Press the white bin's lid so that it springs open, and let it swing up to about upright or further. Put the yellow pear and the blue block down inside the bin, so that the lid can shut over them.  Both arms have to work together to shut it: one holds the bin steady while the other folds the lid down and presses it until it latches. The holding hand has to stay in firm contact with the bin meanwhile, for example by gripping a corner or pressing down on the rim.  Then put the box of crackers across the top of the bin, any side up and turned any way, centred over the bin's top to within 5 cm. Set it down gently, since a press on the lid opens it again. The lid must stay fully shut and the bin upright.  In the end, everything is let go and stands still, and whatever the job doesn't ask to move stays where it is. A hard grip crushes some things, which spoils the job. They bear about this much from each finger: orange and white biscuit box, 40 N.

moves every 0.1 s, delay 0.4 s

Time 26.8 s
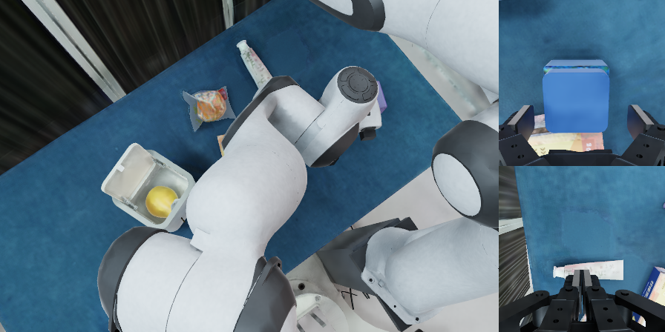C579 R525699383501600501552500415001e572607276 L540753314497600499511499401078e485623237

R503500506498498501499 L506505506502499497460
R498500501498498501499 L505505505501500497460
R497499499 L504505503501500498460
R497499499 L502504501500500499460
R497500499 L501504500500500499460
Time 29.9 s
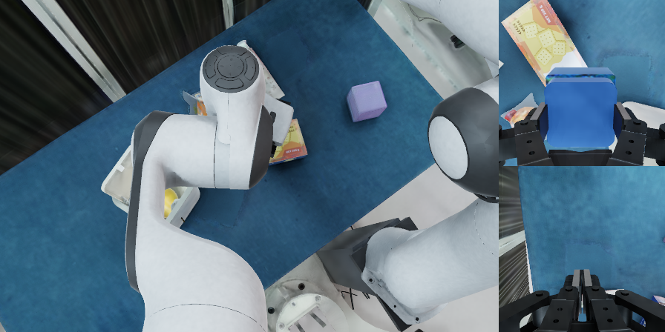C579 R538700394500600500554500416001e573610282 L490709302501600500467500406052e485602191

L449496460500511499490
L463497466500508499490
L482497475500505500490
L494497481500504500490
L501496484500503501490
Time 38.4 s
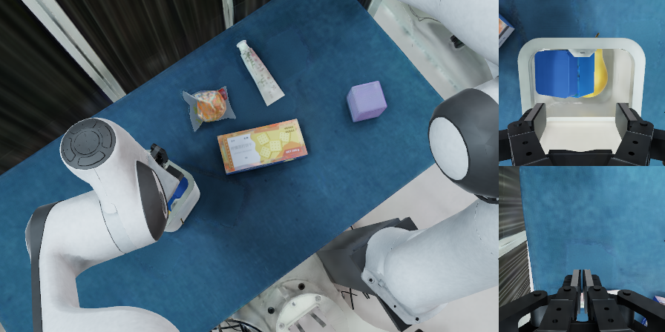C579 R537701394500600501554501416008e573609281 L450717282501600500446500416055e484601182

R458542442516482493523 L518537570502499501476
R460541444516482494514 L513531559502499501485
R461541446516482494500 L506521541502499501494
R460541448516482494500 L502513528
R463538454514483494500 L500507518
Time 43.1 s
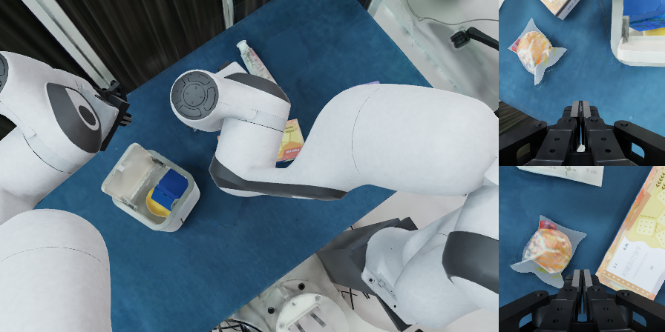C579 R483728320504598521560515422002e566604259 L435713313526595515450527418001e466605205

R486500450490519507499 L502496478504501494499
R493504469494512504499 L506494488503501496499
R497504486497506503499 L508493495503501497499
R499503494498504503499 L509493498503501497499
R498502497499503503499 L509494498502501497499
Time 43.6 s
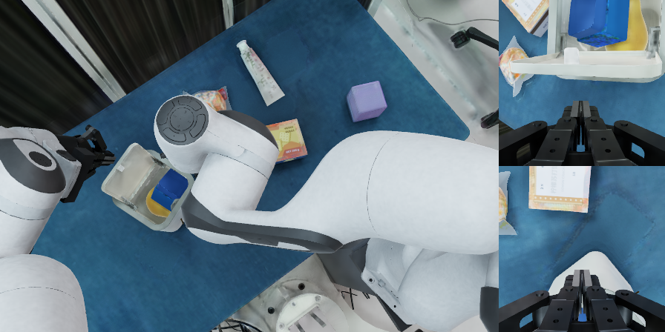C579 R472723291494600501529503404001e570602251 L428717296538591518453536419001e466603199

R498502498499502503499 L509495498502501497499
R498502498500502503499 L507496498502501498499
R498502498500502503499 L504497499
R499501498 L502498499
hold
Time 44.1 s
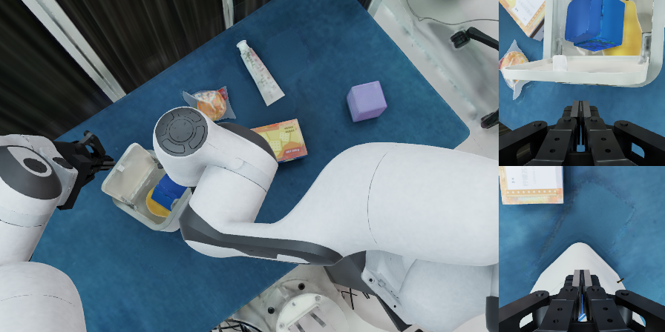C579 R471723286494600498523500403001e571602249 L428717294539590519454537420001e467603198

hold
hold
hold
hold
hold
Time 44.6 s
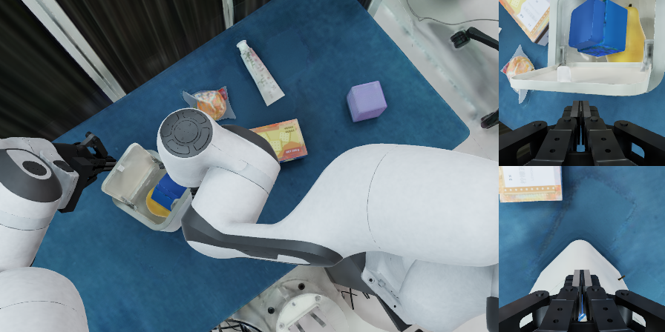C579 R471724286491600498521500402001e571602249 L430715293541589520454539421001e468603196

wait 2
R499503502
R498506503
R497508504
R496511506
R496512506
R496512505
R497512504
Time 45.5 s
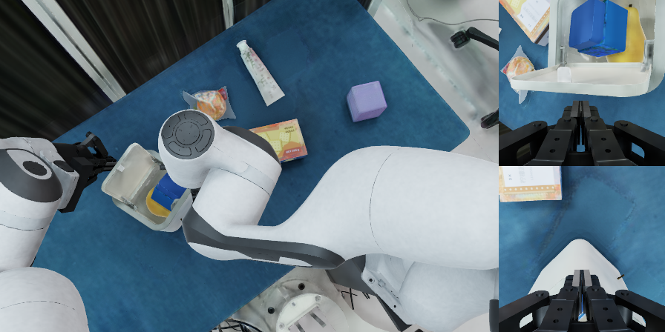C579 R471723285491600499521501402001e571602249 L430715293541589520453539421001e468603196

R497511504
R498511504
R498511504
R498511504
R498511504
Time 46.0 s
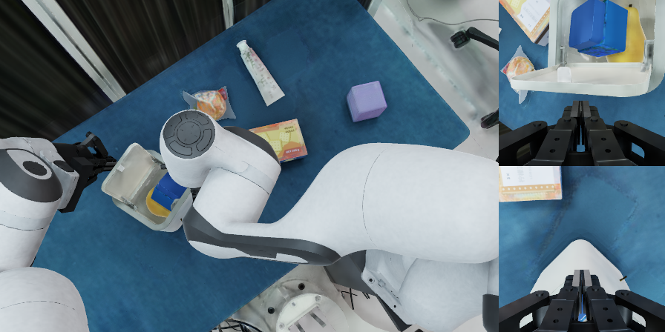C579 R471726286490600498520500402001e570602250 L430715293541589520453539421001e468603196

R498512504
R498514504
R498514504
R499514504
R499514504
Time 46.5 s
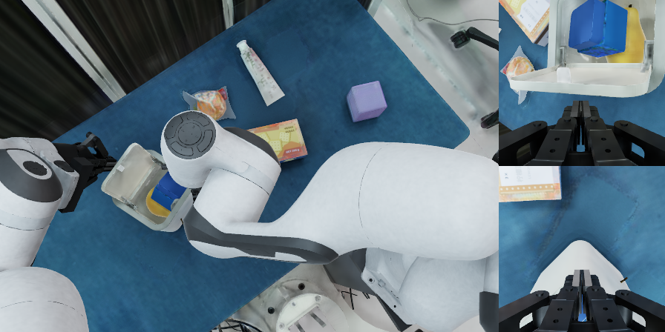C579 R471727286490599498520500402001e569602250 L430716293541589520454539421001e468603196

R499514504
R499514504
R499514504
R499514504
R499514504
R499514504
R499514504
R499514504
R499514504
R499514504
R499514504 L512497492
R499514504 L525494485
R499514504 L529494482
R499514504 L538493475
R499514504 L543493470
R499514504 L539494471
R499514504 L541499467
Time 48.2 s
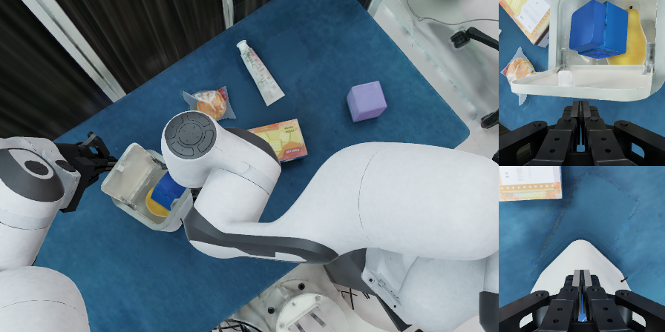C579 R470727286490599498520501402001e569602250 L432716293541589520453539421001e469602196

R499514504 L542504465
R499514504 L536506469
R499514504 L530514473
R499514504 L524521477501498502499
R499514504 L516526483
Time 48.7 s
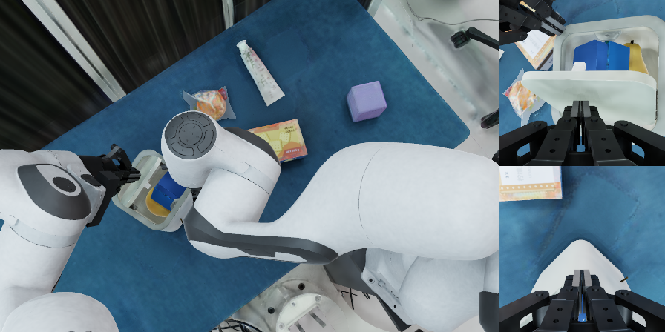C579 R470727286490599498520501402001e569602250 L443715286542588519453540421001e477601189

R499514504 L511528487
R499514504 L506524491
R499514504 L504521494
R499514504 L502519495
R499514504 L502519496
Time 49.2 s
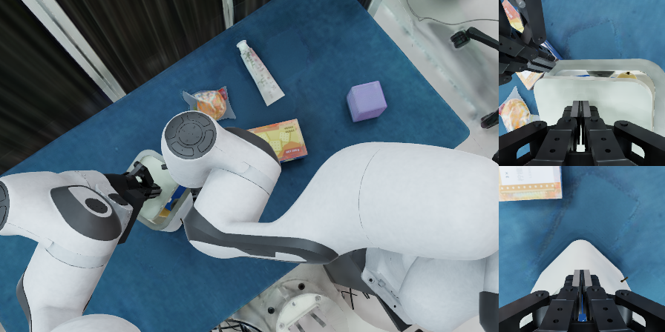C579 R470727286490599498520501402001e569602250 L452720280542588520454539420001e482601184

R499514504 L501520496
R499514504 L501520497
R499514504 L501517497
R499514504 L501514497
R499514504 L501514497
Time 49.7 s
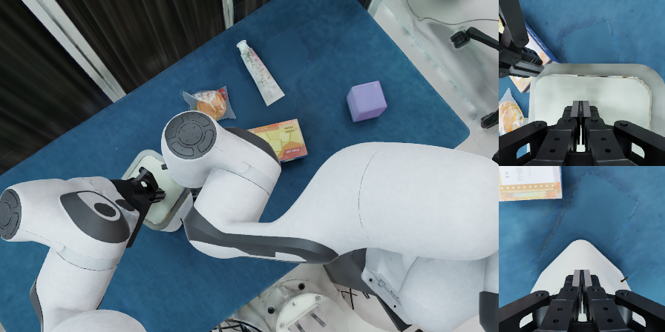C579 R470727286490599498520501402001e569602250 L453725279542588520455540420001e481601185

R499514504 L501513497
R499514503 L501513496
R499514503 L501513496
R499514503 L501513496
R499514503 L501513496
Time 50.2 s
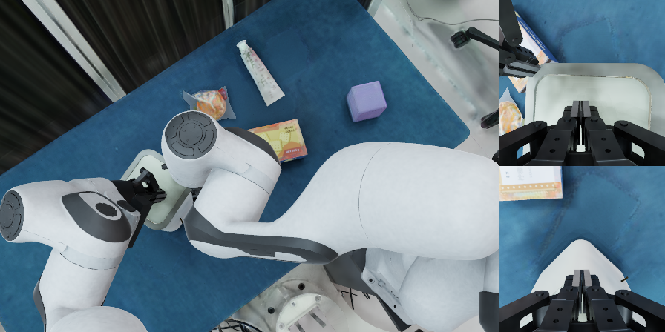C579 R470727286489599499520501402001e569602250 L453726279542588521455540420001e481601186

R499514503 L501500496
R499514503 L501486495
R499514503 L493467491
R499514503 L485448487
R499514503 L486452486
R499514503 L490463487
R499514503 L497479487
R499514503 L502490488497500500499
R499514503 L502494489496500500499
